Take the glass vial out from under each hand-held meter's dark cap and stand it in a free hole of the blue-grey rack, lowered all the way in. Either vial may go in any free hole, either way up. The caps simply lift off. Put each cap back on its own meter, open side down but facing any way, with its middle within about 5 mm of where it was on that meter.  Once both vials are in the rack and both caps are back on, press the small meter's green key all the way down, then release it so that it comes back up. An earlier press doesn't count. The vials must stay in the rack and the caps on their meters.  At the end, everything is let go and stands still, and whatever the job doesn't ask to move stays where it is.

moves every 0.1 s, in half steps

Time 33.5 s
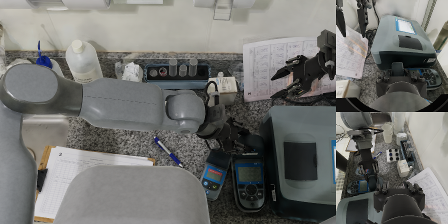C567 R569746367450586507514500599054e603648276 L560775340571570499499500400041e428685337

L500500502500500500492
L500500502500500500492
L500470500500500500492
L500442500
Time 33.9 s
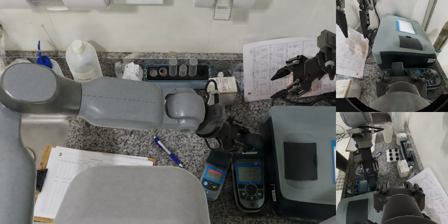C567 R569746367450586507514500599054e603648276 L560772340571570499499500400041e427684336

L504422498e482470496
L502424496e484468496
L489418493
L475412491
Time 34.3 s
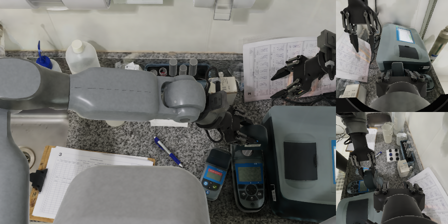C567 R569746367450586507514500599054e603648276 L558757340571570500499500400041e423676335

L451442489
L437476485e441458484
L427498482e442462482
L427498482
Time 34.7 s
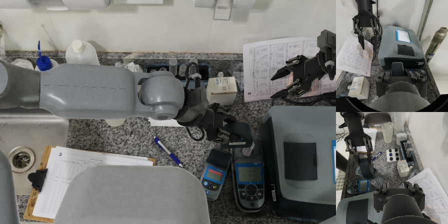C567 R569746367450586507514500599054e603648276 L546751339572570500499500400041e411668332

L427500482
L435498483
L459498486e470472481
L467498488e480468482
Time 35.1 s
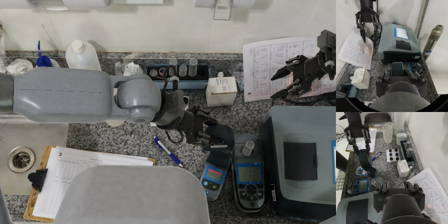C567 R569746367450586507514500599054e603648276 L535751337572570500499500400041e401665328

L465500490
L465500492
L473498491
L479498492e487480487
